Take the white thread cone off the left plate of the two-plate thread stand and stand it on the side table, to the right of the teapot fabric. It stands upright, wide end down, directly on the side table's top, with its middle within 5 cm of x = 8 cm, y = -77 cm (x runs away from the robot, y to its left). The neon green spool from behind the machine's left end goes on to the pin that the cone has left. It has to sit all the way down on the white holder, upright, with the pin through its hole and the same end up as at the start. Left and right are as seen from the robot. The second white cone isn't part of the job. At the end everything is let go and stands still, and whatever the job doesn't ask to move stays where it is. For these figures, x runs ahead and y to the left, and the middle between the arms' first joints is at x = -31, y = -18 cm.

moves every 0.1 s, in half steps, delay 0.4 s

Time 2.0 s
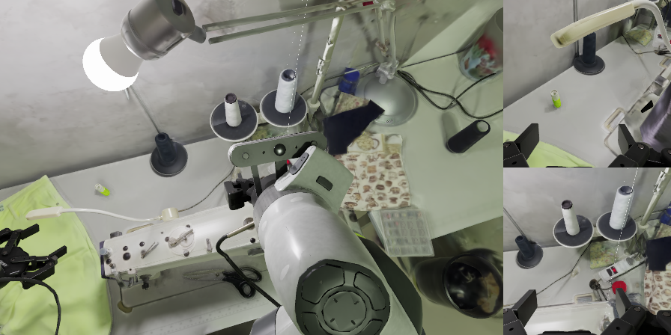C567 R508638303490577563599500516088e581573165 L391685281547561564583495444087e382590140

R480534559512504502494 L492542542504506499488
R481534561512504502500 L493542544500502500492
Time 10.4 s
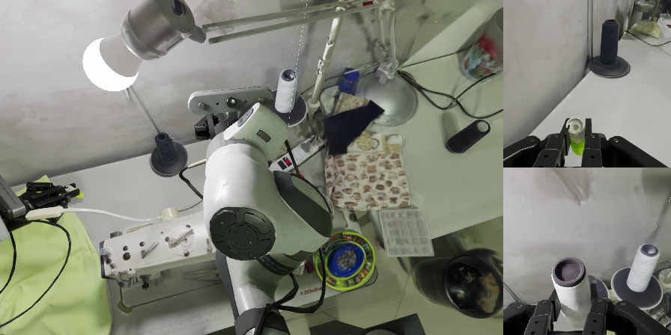C567 R494640335494557582600500508034e547573184 L382707316561553559570499429018e357618174

R524476436 L494446498
R531476441 L501446498
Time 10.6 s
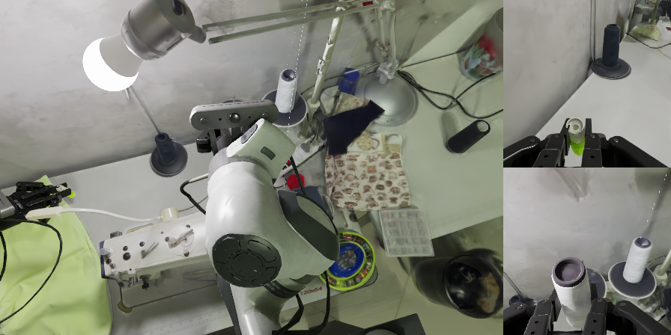C567 R495638328494557582600500508034e551574177 L378703315561553559570500429018e358616172

R541474444 L507444498
R544474447 L511446500
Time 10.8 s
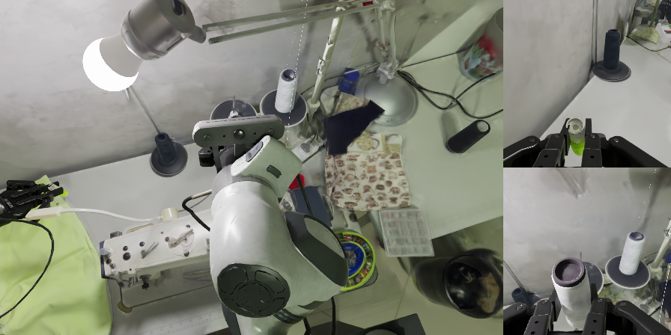C567 R497637321494557582600500508034e556576170 L376698315561553559570499429018e359614170

R553478470500494500490 L511446500
R565480495502490501490 L509446499
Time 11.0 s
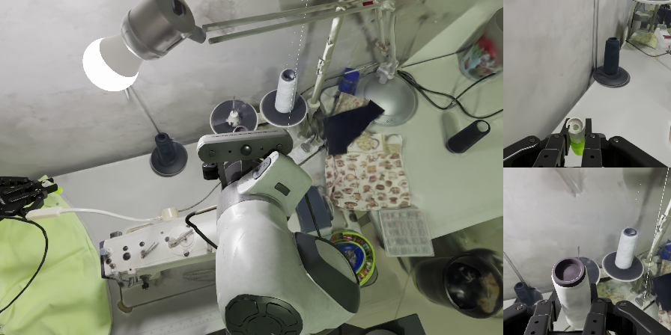C567 R499634315494557582600499508034e562578164 L376693315561553559570500428018e360611169

R571484510501490503490 L509448499
R562486517502490501490 L509448499
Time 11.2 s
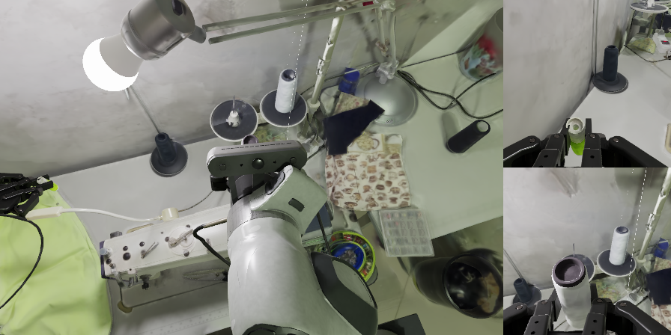C567 R504632309494557582600499508034e568581158 L377687315561553559570499428018e361609168

R558486522502490501490 L511446500
R563488533502490501490 L511446500
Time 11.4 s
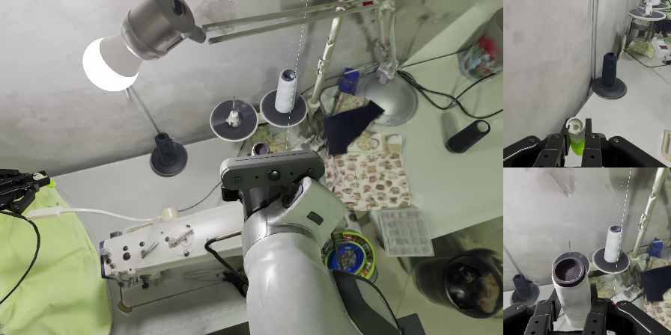C567 R509630306492557582599499510034e575583155 L378681315561553559570499428018e362606167

R562492534499488502490 L513448498
R559490531499488502490 L516448502
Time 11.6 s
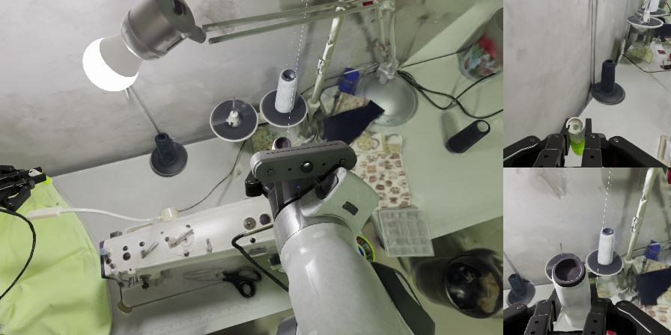C567 R516629308489557581599499514034e580582155 L379676316561553559570499428018e363604166

R557488531502490501490 L516450502
R559490531502490501490 L520452503
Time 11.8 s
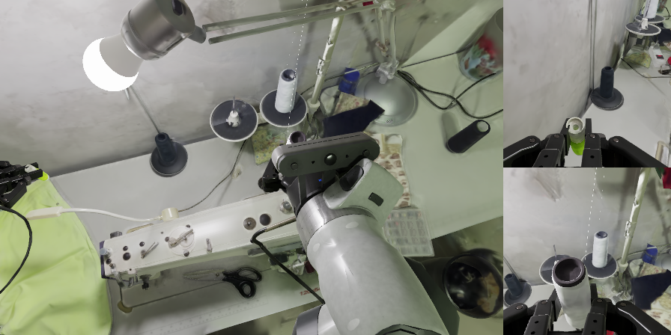C567 R523628311487557581599499517034e583581156 L380670316561553559570499428018e364602165

R559490531502490501490 L525454502
R560490534501490503490 L528454504
